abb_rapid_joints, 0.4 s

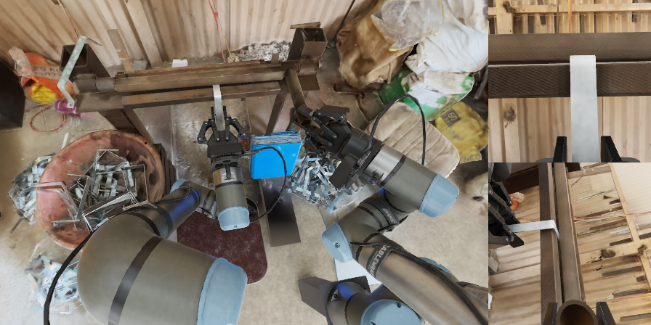R joints -66 -83 -139 32 105 -79, 491 -180 807, 75 64 -16, 28 -9 96, 31. L joints -118 -130 -113 66 119 2, 599 1 687, 100 -1 7, -1 -100 -1, 29. Camera 228 23 1286, 33 -11 -94, -16 -99 6
T_ROB_R: MoveAbsJ [-66.1,-83.0,-139.4,31.7,105.0,-78.8], vmax, fine, tool0;
T_ROB_R: g_MoveTo 31.2;
T_ROB_L: MoveAbsJ [-118.2,-130.3,-112.6,65.8,118.7,1.8], vmax, fine, tool0;
T_ROB_L: g_MoveTo 28.9;

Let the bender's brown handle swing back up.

T_ROB_R: MoveAbsJ [-66.8,-81.0,-137.6,26.0,106.0,-78.2], vmax, fine, tool0;
T_ROB_R: g_MoveTo 31.5;
T_ROB_L: g_MoveTo 29.1;
